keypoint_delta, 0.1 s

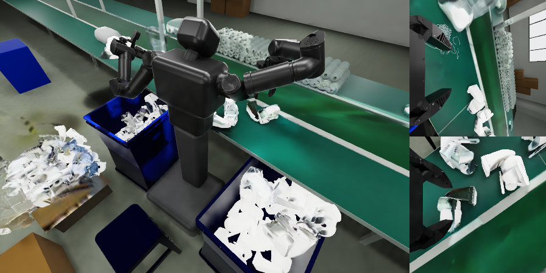R 356 698 973, 1 99 12, 97 -4 23, 82. L -369 632 1356, 73 57 38, 47 0 -89, 94. Camera 847, 0 73 68, 100 0 0

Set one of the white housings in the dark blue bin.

R457517514519508489528491485
